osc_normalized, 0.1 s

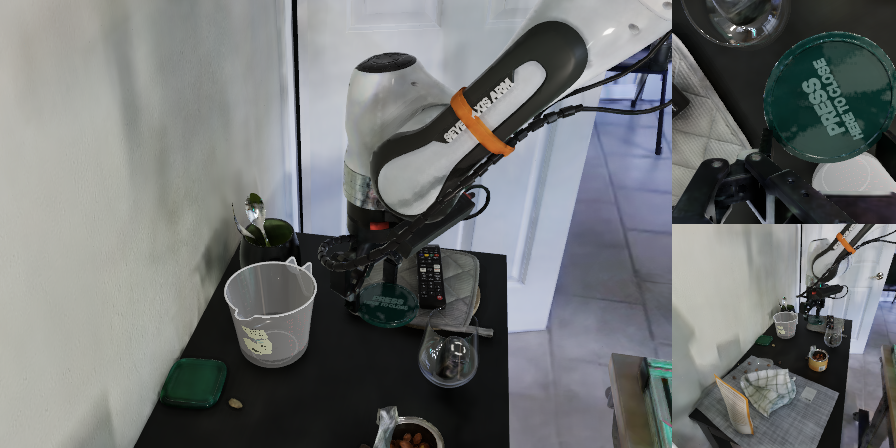R 491 -159 146, 2 -1 -100, 52 85 0, 77. Camera 378 588 785, 18 -80 -57, -98 -21 0

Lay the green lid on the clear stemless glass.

[-0.096, -0.030, -0.015, 0.001, 0.005, -0.001, 0.16]
